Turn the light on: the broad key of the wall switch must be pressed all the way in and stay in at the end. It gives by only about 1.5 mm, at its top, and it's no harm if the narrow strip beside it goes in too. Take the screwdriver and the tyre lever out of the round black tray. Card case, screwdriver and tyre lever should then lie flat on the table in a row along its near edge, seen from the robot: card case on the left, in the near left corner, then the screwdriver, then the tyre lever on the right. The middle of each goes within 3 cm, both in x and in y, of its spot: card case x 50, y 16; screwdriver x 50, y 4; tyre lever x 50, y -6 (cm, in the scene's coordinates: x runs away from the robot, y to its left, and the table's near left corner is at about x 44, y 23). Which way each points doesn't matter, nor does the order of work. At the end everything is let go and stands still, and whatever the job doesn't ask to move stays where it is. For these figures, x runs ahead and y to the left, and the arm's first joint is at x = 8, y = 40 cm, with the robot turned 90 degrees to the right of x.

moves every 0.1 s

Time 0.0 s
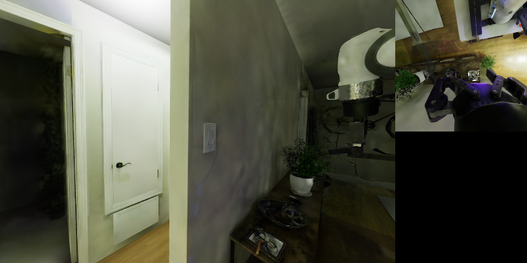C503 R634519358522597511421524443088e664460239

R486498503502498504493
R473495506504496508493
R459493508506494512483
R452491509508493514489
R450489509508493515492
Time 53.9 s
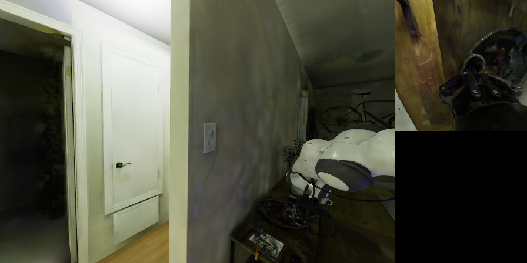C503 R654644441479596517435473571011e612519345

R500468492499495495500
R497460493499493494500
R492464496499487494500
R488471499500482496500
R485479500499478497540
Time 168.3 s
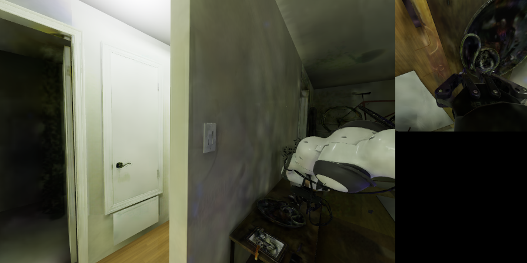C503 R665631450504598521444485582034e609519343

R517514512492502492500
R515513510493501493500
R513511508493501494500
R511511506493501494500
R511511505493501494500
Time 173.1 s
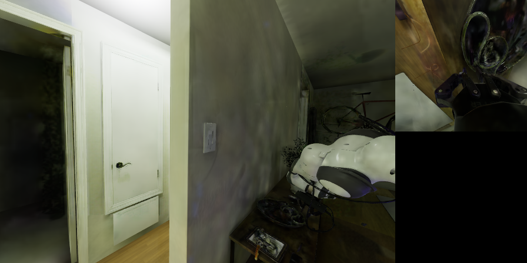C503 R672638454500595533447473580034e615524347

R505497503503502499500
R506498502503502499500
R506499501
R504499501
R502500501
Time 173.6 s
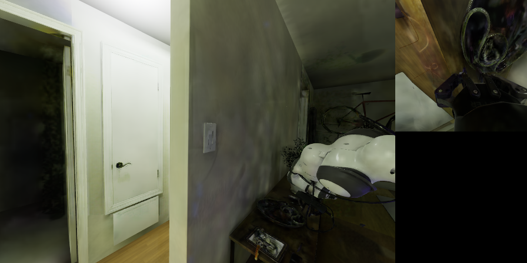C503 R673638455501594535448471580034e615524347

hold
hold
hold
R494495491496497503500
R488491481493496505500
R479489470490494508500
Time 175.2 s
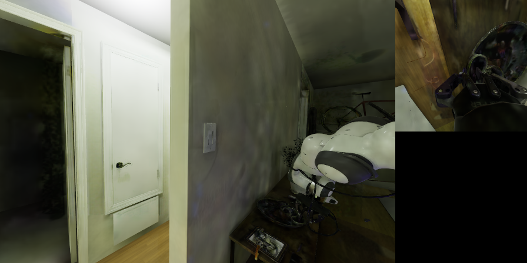C503 R657640439484596521444474579034e611514343

R505514501
R505516503499500500500
R505516506
R506517508
R507517509
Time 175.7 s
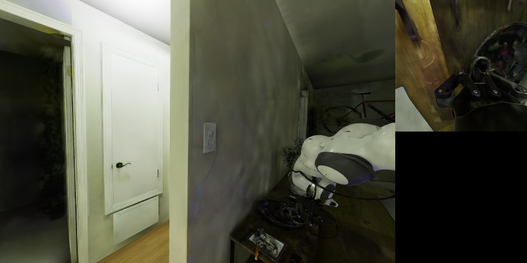C503 R656643438482596520444473579034e612515344

R507517509
R507516509
R507516509
R507514508
R507512508
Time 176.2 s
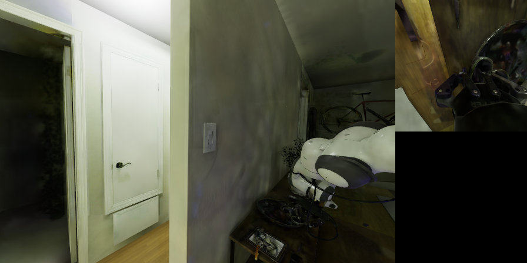C503 R656645438482596520444473579034e613517345

R507510507
R507509507
R507508507
R507508507
R507508506
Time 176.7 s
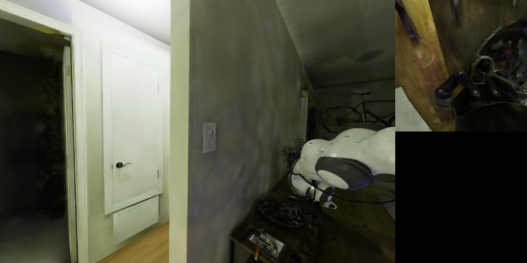C503 R657647439482596520444473578034e613519345

R505506504
R503503503
R502502500
R502501499
R502500498
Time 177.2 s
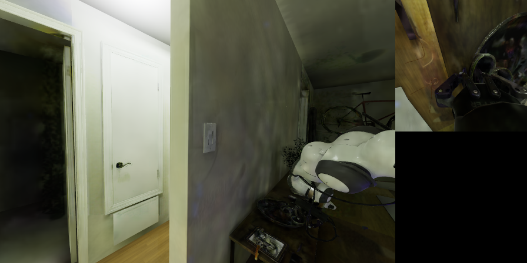C503 R657648441483596520444473579034e614521346

R502499497
R502499497
R502499497
R502499497
R501499497
R501500497
R500500497
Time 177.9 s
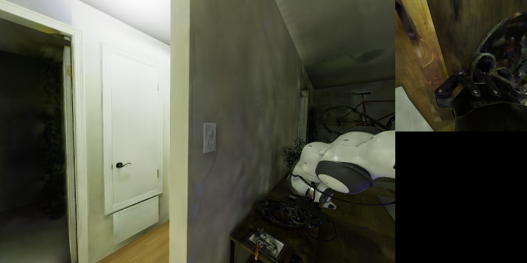C503 R658648441484597520444474579034e614521346

R500500497
R500500497
R502499499
R503499501
R504498503500499500500
R505498504
R505498505
R505498506
R505497507
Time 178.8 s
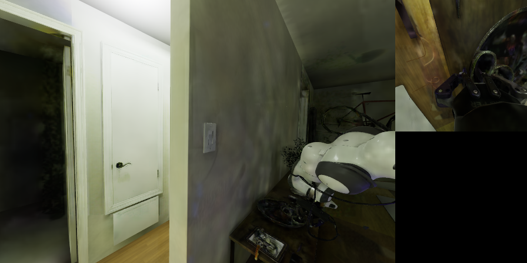C503 R660647441485597521444474579034e614522346

R504497508
R504497509500498500500
R503497510
R502498509
R500499509
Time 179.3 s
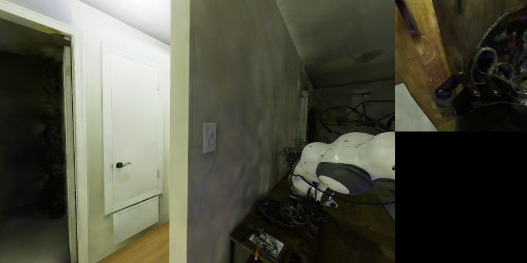C503 R662647442486597521443475579034e614522346

R499499508
R498499507
R498499507
R498499507
R497500507
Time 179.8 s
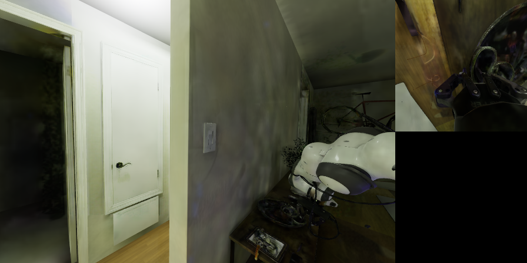C503 R662646442486597520443476578034e615522346

R497500506
R496500505
R496500504
R495500503
R495500501
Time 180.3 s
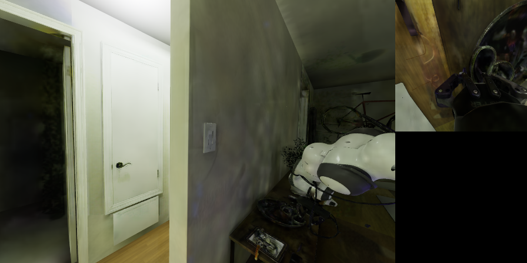C503 R663646444485597520443475578034e616523347

R495500501
R496500500
R497499500
hold
hold
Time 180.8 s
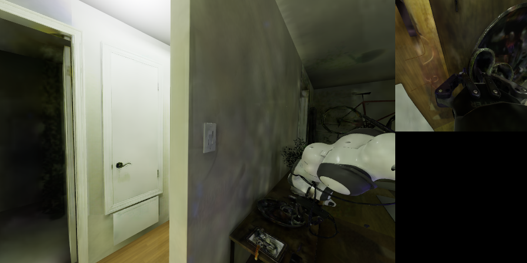C503 R661647444484597520443475578034e616523347

R502499499
R502499499
R502499499
R502499499
R502499499
R502499499
R502499499
R502500499
R501501499
R501502499
R500503499
R500504499
R499505499
R499504499
R499504499
R499504499
R499503500
R500503500
R500503500
R501502500
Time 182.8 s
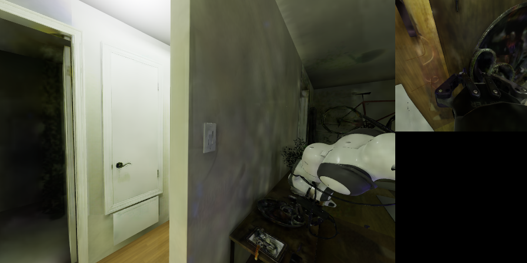C503 R661648444484597520443475578034e616523347

hold
hold
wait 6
R500501500501499500500
R499501500502498501500
R499501500
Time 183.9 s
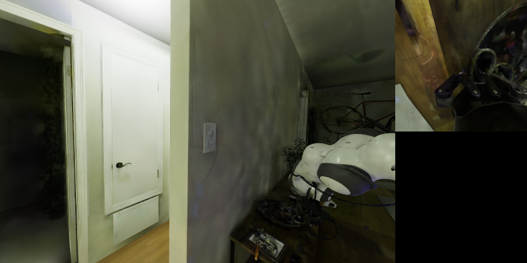C503 R661648444484596521443473577034e616523347

hold
R499501500
hold
R500500500
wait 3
R500500501
hold
R501500501
hold
hold
R501500501
R502499501
R502499502
R502499502
R502499502
R502499502
R503499502
R503499502
R503499502
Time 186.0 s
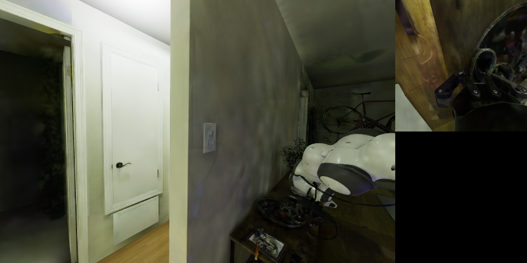C503 R662648445483596522442472577034e617523347

R502499502
hold
hold
R500499500
R500499500500499500500
hold
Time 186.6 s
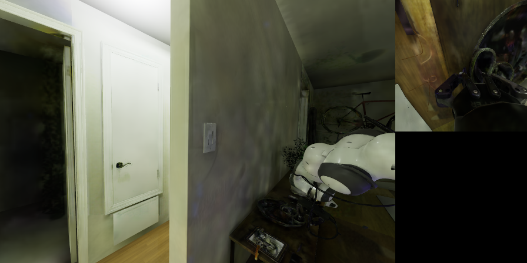C503 R662648445483596523442472577034e617523347

hold
hold
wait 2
R497496497499498500500
R493493493498496499500
R489490488496496498500
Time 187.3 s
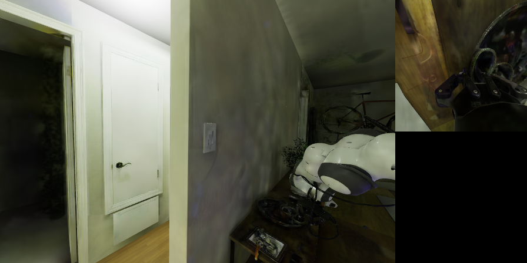C503 R662648445483596522441472576034e617523347

R484487483494497496500
R480484478492498495500
R477481475491500495500
R478482474493502496500
R481483474495503498500
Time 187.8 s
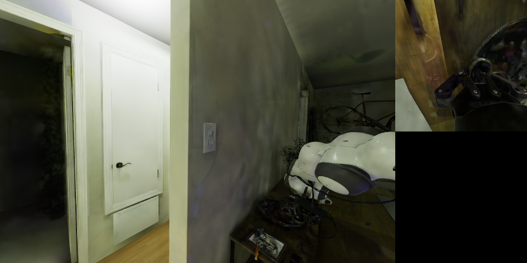C503 R657646441488598516436481574034e612522345

R485486475497503500500
R488487476497504500500
R490487479498505500500
R489487481499505500500
R489488483499505500500
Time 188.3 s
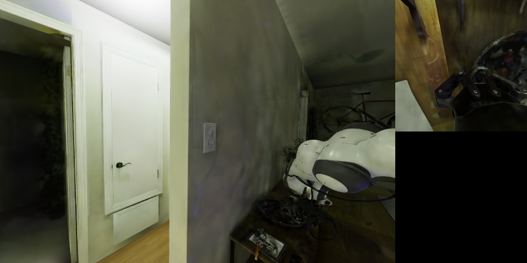C503 R654645437489598514437482576034e608519343

R488488483499506500500
R489489485500505500500
R488490484500505500500
R488490484500506500500
R488491485500506500500
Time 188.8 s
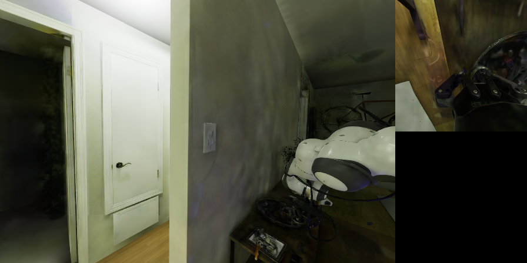C503 R652645435489599513438483577034e606518342

R489491486500505501500
R491491488500504501500
R492492489500504501500
R492492489500504501500
R492492490500504501500
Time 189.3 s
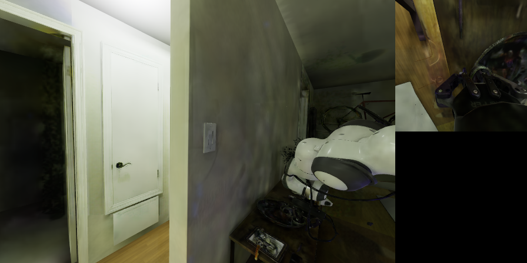C503 R651644434490599513440483578034e605517341

R493492491
R496493493
R499495496
R502498498
R503500500
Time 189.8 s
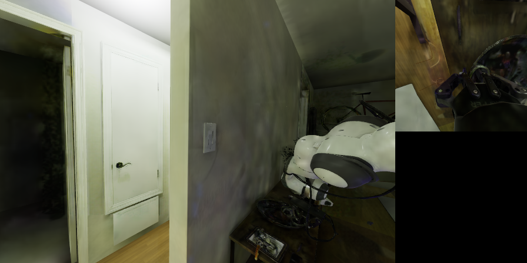C503 R649642431489598514442482580034e603514339

R504501501
R504501501
R504502501
R503502502
R502502502
R502502502
R501502502
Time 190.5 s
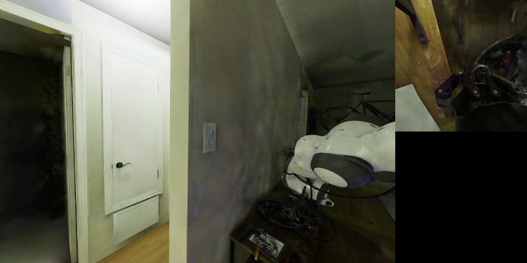C503 R650642431489598514443482580034e603514339

R501502502
R500502502
R499502502
R499502502
R502497503
R505492504500500500500
R508485505501502498500
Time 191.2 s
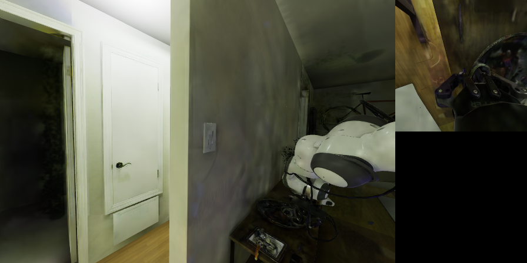C503 R651642431490598514443482580034e603514339

R510479506501504496500
R512476511502507493500
R513474514502509491500
R517480523501510490494
R522488529500509489494
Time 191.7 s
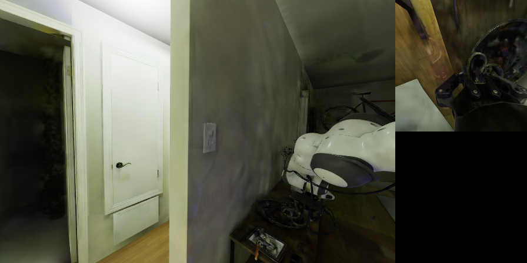C503 R656634436498599517447485583030e602514339

R519495525500507491500
R522502526500507491500
R522506525499506492500
R522505526499506492500
R519504524499505493500
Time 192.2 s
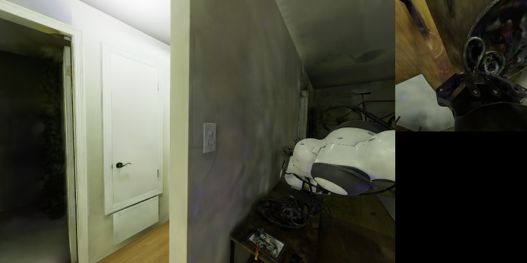C503 R663634444507598517451489587028e604519341

R515503522499505494492
R511502518499504495492
R509502515499503496495
R508502513499503496500
R507501512499503497500
